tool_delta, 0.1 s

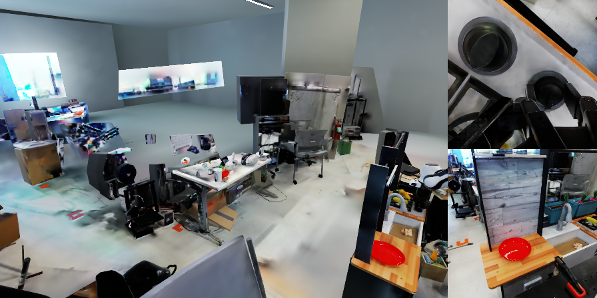R 1389 964 1450, 0 100 -1, -4 -1 -100, 37. Camera 992, 0 33 94, 100 0 0

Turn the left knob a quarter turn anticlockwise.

R500500500500500500513
